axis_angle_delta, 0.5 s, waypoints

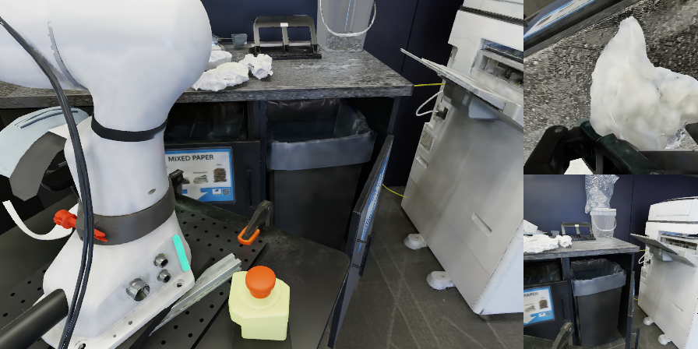R 476 458 70, 32 4 -95, -15 99 0, 75. Camera -225 -334 339, 72 41 -56, 49 -87 0

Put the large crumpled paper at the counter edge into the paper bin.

position: -2.0 -16.6 2.8; rotation: 0.56 0.77 0.31 7.8; gripper: 3.6
